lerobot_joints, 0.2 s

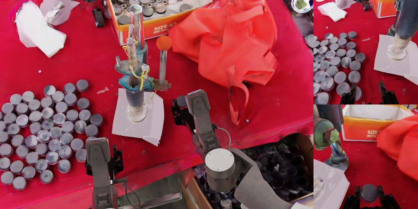R joints 25 14 -64 -77 38 10 -30, 524 53 48, 83 37 -41, 41 -91 1, 34. L joints 35 13 15 -125 -18 26 35, 357 243 78, 83 18 -53, 21 -98 0, 45. Camera 40 87 1072, 42 3 -91, 8 -100 0
{"right_j1.pos": 25.0, "right_j2.pos": 14.2, "right_j3.pos": -63.5, "right_j4.pos": -76.9, "right_j5.pos": 37.6, "right_j6.pos": 10.2, "right_j7.pos": -30.2, "right_grip.pos": 48, "left_j1.pos": 35.2, "left_j2.pos": 12.8, "left_j3.pos": 15.3, "left_j4.pos": -124.8, "left_j5.pos": -18.4, "left_j6.pos": 25.7, "left_j7.pos": 35.5, "left_grip.pos": 65}

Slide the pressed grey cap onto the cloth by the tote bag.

{"right_j1.pos": 26.1, "right_j2.pos": 13.5, "right_j3.pos": -63.3, "right_j4.pos": -72.7, "right_j5.pos": 37.7, "right_j6.pos": 7.9, "right_j7.pos": -27.7, "right_grip.pos": 0, "left_j1.pos": 35.2, "left_j2.pos": 12.8, "left_j3.pos": 15.3, "left_j4.pos": -124.8, "left_j5.pos": -18.4, "left_j6.pos": 25.7, "left_j7.pos": 35.5, "left_grip.pos": 66}
